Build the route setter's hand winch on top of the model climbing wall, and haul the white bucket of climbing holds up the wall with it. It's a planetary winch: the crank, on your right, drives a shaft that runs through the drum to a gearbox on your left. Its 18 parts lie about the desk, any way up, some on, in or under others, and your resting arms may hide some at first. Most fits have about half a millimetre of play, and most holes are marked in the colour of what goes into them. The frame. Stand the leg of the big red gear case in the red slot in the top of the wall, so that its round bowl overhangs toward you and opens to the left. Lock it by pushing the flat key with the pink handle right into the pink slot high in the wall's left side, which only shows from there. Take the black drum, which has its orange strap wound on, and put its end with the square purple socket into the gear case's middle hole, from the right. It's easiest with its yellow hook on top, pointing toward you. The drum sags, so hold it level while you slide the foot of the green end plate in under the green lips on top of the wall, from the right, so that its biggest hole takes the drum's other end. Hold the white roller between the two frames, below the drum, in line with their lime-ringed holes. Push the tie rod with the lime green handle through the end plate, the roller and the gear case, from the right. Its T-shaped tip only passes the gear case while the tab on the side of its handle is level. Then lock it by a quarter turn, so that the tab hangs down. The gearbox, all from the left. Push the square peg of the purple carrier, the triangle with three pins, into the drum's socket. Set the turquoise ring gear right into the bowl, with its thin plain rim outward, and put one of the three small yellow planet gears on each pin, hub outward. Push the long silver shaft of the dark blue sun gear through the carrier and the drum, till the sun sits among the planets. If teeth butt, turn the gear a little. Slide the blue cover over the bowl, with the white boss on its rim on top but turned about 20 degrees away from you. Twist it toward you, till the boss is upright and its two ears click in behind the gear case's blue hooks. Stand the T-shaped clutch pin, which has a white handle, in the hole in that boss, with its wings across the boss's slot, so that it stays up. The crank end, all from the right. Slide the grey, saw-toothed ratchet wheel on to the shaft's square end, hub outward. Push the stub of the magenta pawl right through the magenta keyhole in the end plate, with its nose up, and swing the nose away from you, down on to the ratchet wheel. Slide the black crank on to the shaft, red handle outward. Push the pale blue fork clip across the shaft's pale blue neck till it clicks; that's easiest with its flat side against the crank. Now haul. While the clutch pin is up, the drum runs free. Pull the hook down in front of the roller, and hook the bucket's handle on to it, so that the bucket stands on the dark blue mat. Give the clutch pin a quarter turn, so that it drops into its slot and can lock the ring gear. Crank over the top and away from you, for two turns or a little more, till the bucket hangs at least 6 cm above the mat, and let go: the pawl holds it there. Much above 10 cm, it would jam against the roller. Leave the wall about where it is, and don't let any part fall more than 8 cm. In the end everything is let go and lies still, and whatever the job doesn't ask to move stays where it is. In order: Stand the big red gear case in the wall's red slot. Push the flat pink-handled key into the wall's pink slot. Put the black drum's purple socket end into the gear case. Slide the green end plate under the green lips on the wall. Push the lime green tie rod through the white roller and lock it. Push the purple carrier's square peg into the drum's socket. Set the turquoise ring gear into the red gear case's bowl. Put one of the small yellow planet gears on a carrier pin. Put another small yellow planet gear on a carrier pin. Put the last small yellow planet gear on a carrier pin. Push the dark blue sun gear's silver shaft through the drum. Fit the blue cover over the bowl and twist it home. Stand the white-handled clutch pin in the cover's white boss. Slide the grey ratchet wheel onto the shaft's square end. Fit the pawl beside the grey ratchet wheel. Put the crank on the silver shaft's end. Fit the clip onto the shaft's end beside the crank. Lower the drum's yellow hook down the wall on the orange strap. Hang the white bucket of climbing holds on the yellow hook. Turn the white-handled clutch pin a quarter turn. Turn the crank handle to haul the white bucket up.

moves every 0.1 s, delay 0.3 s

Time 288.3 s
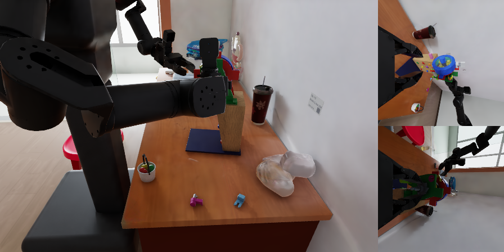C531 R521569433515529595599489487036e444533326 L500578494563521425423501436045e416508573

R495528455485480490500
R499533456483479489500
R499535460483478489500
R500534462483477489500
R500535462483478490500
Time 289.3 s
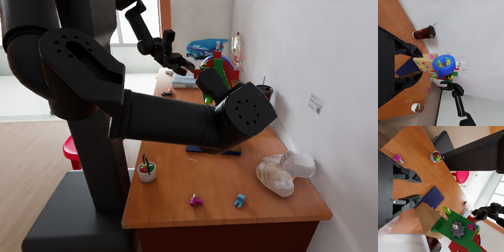C531 R513596392473574562574475562036e456532332 L500578494563521425423501436045e416508573

R498534463483478490500e517492511
R498529468485480491500e512492506
R499524472487481492500
R499518481491486494500
R500511489494490496500
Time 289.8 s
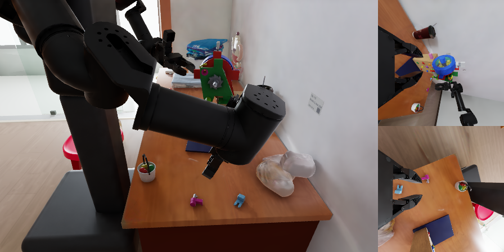C531 R512616372471593522537489592036e466531341 L500578494563521425423501436045e416508573

R500505496497495498500
hold
hold
hold
hold
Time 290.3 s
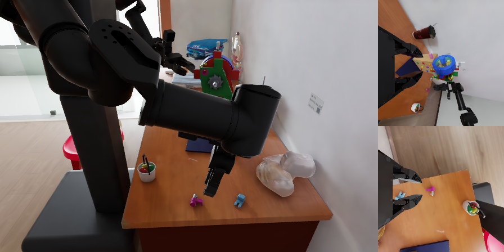C531 R511623363476597504519500598036e467531342 L500578494563521425423501436045e416508573

R499507502
R498514502
R496520503
R496522503
R496519502
R496516501
R497514500
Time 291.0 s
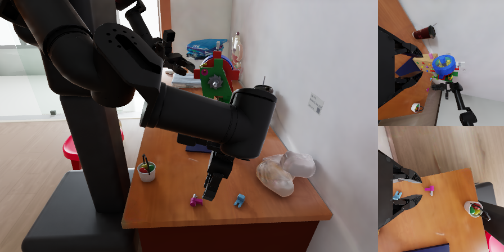C531 R510629364477597504519500598036e467532344 L500578494563521425423501436045e416508573

R497514501
R497513501
R498511500
R499506500e502498500
Re501497497
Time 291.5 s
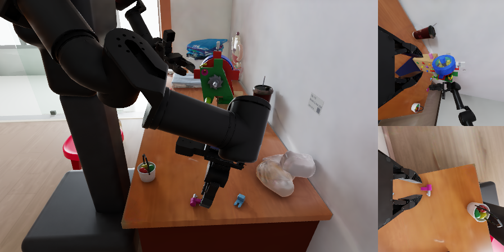C531 R509637365476597505519500598036e469534348 L500578494563521425423501436045e416508573

R501499498
hold
hold
R501500499500500499494
R501500499500500499494
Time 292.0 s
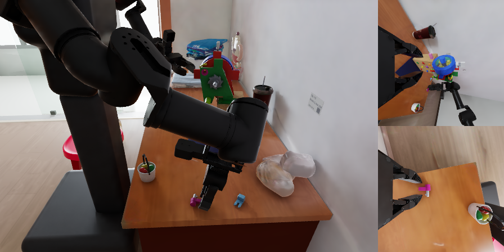C531 R508639365476597505519500598036e469534348 L500578494563521425423501436045e416508573

R499500500500500500487
R500500501500500500487
R500500501500500500487
R500500500500500500487
R500500500500500500488
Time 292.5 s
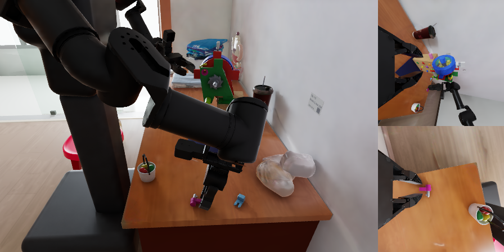C531 R508639365477597504519500598027e469534348 L500578494563521425423501436045e416508573

R500500500500500500490
R500500500500500500492
R500500500500500500493
R500500500500500500495
R500500500500500500495
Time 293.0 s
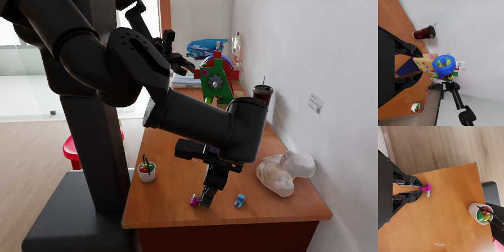C531 R508639365477597504519500598011e469534348 L500578494563521425423501436045e416508573

R500500500500500500504
hold
hold
hold
R500491500 L495502493496498503480
R500482500 L489503486493497507480
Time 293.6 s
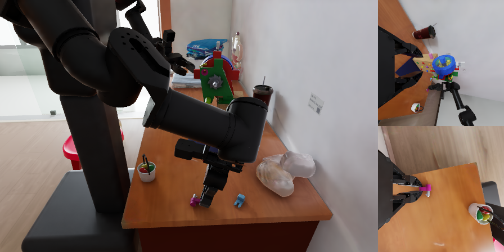C531 R508639365477597504519500598011e468534347 L500578494563521425423501436045e416508572

R499472507502500499500 L479506474488495511484
R497466516504500498500 L475508468485493514493
R492465534509500495500 L468510459481492517500
R488466548512500493500 L466510457479491518500
R484470555513499493500 L463511455478491519500
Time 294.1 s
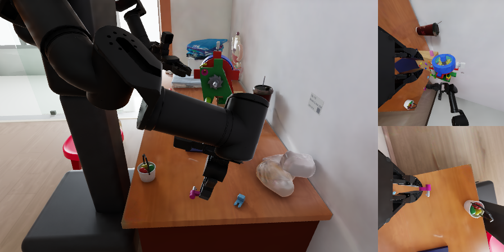C531 R508628368477597507520498598011e464532340 L494579485566518427430481431026e416512571

R484472558513499492500 L464511456479491520500
R484473559514500492500e483494485 L467510461482492517500
R484473559514499493500e487495488 L472508466485493514500
R483473557513499493500 L479507476489495511500
R483473559514500492500 L484506483491497509500
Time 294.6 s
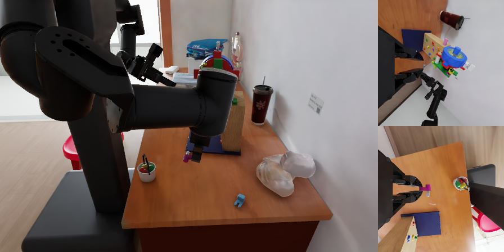C531 R503614393490596527520475595011e453531330 L480583466573514433452441435025e418526566

R483473557513500492500 L492504492496498505500
R483473558513500493500 L496501496e504504497
R485475553513499494500 L499500500e505501499
R486478547512499494500
R490484534508500495500
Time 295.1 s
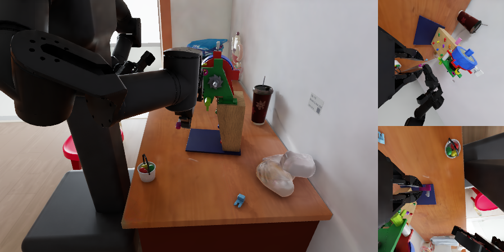C531 R495600422503587549515451586011e447532327 L473586457575515436466425443025e418537561

R491488526506500497500e501504503
R497493513503500499500e503500501
R498497504
hold
hold
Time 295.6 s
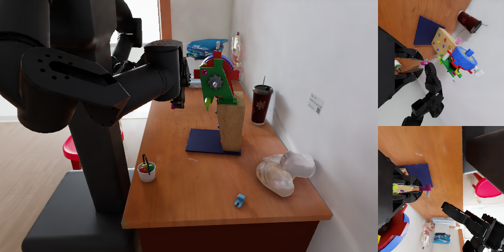C531 R490592441509578562511437577011e445536329 L472585457575515436466425443025e419537560

hold
L504502496
L509502492
L514503488500500499500
L518503487
L518503487
L516502488
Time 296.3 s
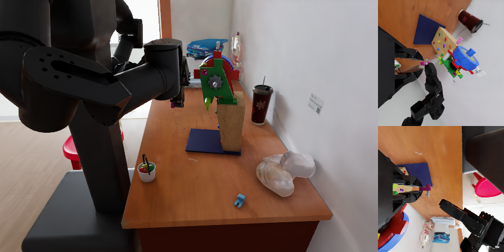C531 R490591441509578562511437577011e445536329 L474586454575515436466425443025e420538559

L514502489
L514502490
L512501492
L509500494
L505500497
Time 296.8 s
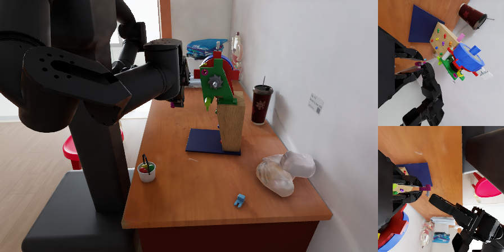C531 R490591441509578562510437577011e445536329 L482588448575515436466425443025e424542555

L502500499
hold
hold
L501500500500500499494
L501500500500500499494
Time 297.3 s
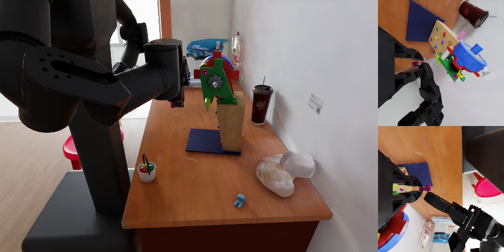C531 R490591441509578562510437577011e445536329 L484588446575515436466425443025e426544554

L501499500500500500487
L500499500500500500488
L500500500500500500489
L500500501500500500492
L500499500499500499494
L500499500499500499494
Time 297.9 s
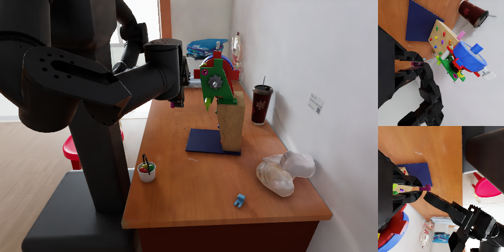C531 R490591441509578562510437577011e445536329 L485588446575515436465426443012e426544553

L500500500500500500495
L500500500500500500495
L500500499500500500504
hold
hold
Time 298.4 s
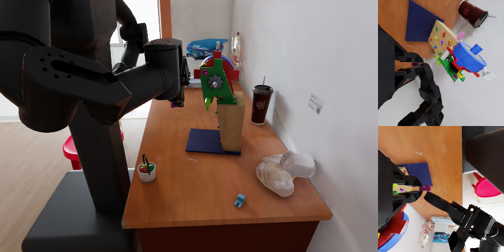C531 R490591441509578562510437577011e445536329 L485588446575514436465426443009e426544553

hold
R500500500500500500516
R500500500500500500516
R500500500500500500513
R500500500500500500505
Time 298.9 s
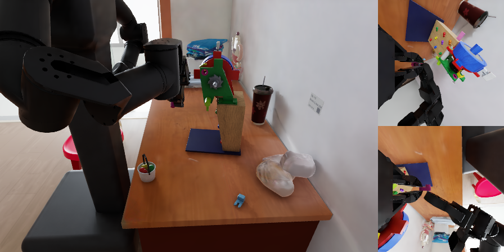C531 R490591441509578562510437577013e445536329 L485588446575514436465426443009e426544553

hold
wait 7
R500493494500500500507
R499486488500500500507
R498481482503502506505
R496480480507504512500
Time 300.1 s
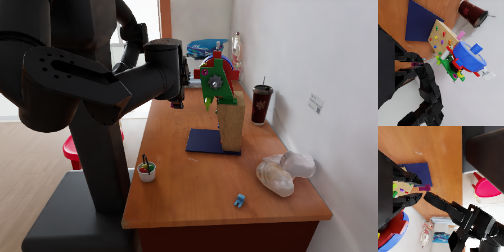C531 R490591441509578562511437577026e445535328 L485588446575514436465426443009e426544553

R498492483511507519500
R497504489513509526500
R497512492514510529500
R497514494514510529500
R496516495514510529500
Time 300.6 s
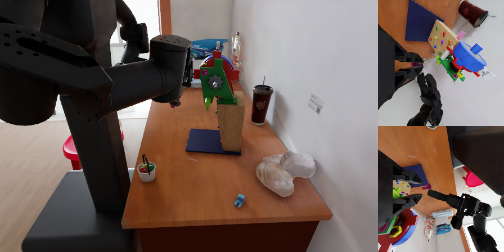C531 R487583434497569572531432566031e442530323 L485588446575514436465426443009e426544553

R496516495514510529500
R495516495514510529500
R495516495514509529500
R494516496514509529500
R495517496514510529500e496519517
